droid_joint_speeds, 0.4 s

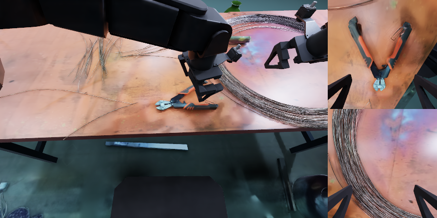R joints -30 51 22 -106 -54 -15 88, 560 -338 118, 40 9 -91, 22 -98 0, 99. L joints 90 -5 -107 94 93 15 -72, 496 -69 88, 1 0 -100, -96 -29 -1, 99. Torso joints 120. Base. Camera 219 24 429, 50 0 -87, -1 -100 0

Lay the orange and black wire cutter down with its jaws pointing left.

[0.00, 0.00, 0.00, 0.00, 0.00, 0.00, 0.00, 0.01, 0.01, -0.02, 0.00, 0.02, 0.02, 0.00, -0.01, 0.00, 0.000, 0.000, 0.000, 0.000]
